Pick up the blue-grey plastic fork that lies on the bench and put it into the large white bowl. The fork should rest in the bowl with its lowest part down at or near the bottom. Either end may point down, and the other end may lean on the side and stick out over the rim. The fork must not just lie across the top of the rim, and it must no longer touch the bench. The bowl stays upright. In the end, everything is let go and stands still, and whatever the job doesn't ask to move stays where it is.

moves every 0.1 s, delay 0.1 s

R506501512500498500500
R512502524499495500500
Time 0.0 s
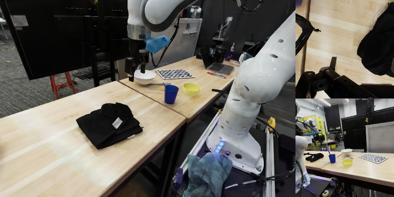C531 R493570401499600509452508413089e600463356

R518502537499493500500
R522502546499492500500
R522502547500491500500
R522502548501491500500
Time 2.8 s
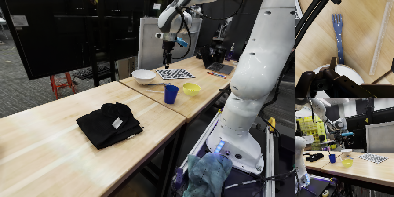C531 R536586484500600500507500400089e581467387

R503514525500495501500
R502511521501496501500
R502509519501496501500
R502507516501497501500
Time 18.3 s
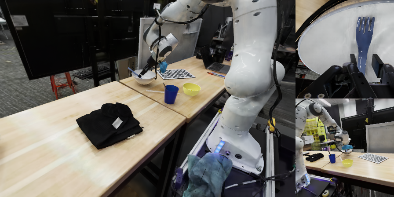C531 R493606497443581516474501403032e565481406

R530460490
R540449484499499499530
R545443476497499500530
R544444471496499500540
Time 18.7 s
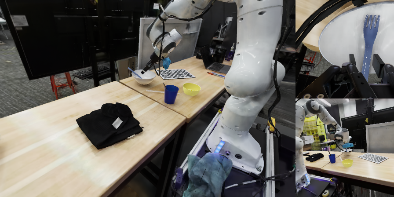C531 R499598499444580519473504404040e569477402

R542448469495499501540
R530465470495499501534
R520480473495499500524
R511493476494499500514
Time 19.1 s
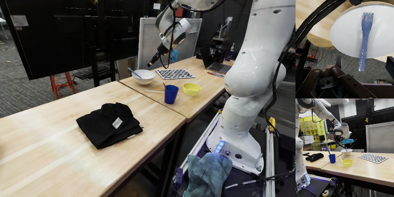C531 R509583497443580520473505404084e578470393

R507499480494499499505
R505501482495499499500
R505499484495499500500
R505498487496499500500
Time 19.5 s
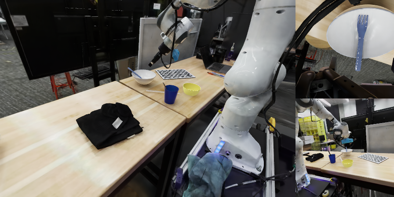C531 R510584494443581517474502403089e579469391

R504496491
R502496495
R500497498
hold
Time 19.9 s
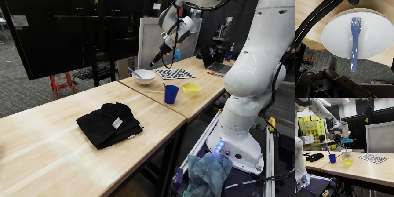C531 R511582491443581515474500403089e580468389

hold
R499502501
R499502502
R499502502
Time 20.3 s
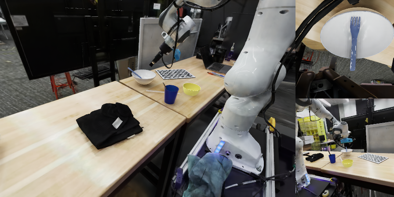C531 R511582491443581515475500403089e580468389

R500502502
R500502502
R500502502
R499502502
R499502502
R499502502
R499501502
R499501502
R499500503
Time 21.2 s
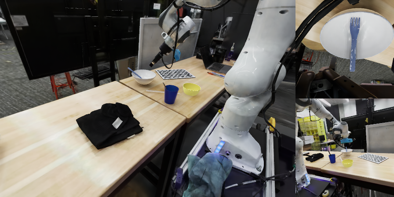C531 R511583491443581515475500403089e580468389

R499499503
R499499503
R499499503
R500499503
R500500502
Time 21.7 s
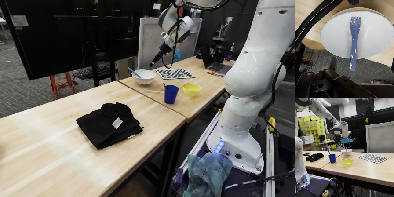C531 R511583491443581515475500403089e580468389

done
